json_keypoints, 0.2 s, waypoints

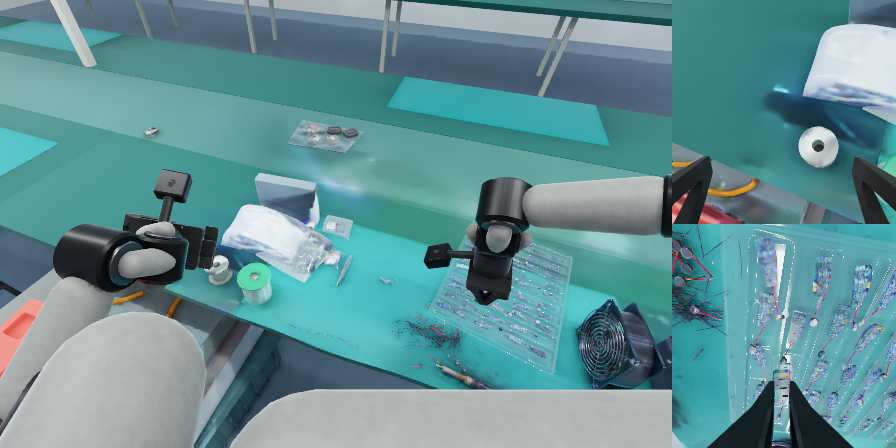R 400 -216 60, -9 -17 -98, 91 -41 -1, 9. L 454 330 166, 73 14 -66, -2 -97 -23, 89. Base. Camera 64 63 599, 70 0 -71, 0 -100 0
{"right": {"points": [410.2, -196.0, 177.8, 386.4, -209.9, 60.1, 413.1, -221.8, 59.8]}, "left": {"points": [366.1, 313.2, 245.8, 453.3, 277.4, 153.6, 455.0, 383.5, 178.5]}, "base": [0.0, 0.0, 0.000]}

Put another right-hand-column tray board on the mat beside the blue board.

{"right": {"points": [420.2, -164.6, 179.3, 399.0, -178.0, 61.3, 422.0, -187.1, 60.8]}, "left": {"points": [366.2, 313.1, 245.8, 453.4, 277.7, 153.5, 454.9, 383.8, 178.7]}, "base": [0.0, 0.0, -0.001]}
